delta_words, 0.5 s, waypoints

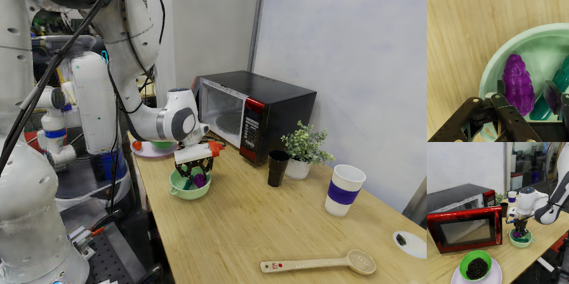R -48 553 667, 15 99 -3, -97 14 -22, 50. Camera 596, 1 50 86, 100 -1 0

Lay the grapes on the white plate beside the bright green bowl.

R right 5 down 15 away 2 cw 1 tipright 1 close 6
